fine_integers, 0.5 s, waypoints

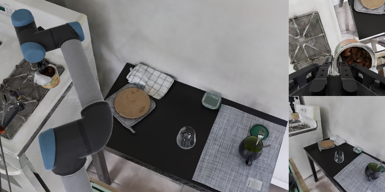R 320 572 392, 0 0 -100, -27 -96 0, 11. Camera -324 -236 1615, 49 25 -84, 45 -89 0
31955,57152,39220,31092,-4298,-27,1066

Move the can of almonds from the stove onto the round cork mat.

44444,49601,28874,28062,-14089,-8,0
